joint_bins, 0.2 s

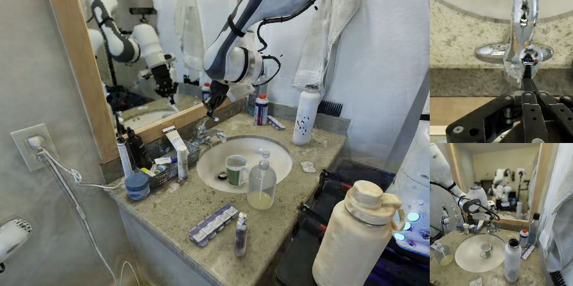R joints 8 26 -11 -121 31 171 -32, 670 -68 145, 40 -1 -91, 2 100 0, 0. Camera 127 584 497, 54 -68 -50, -79 -62 -1

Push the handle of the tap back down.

126 127 130 126 129 130 126 1
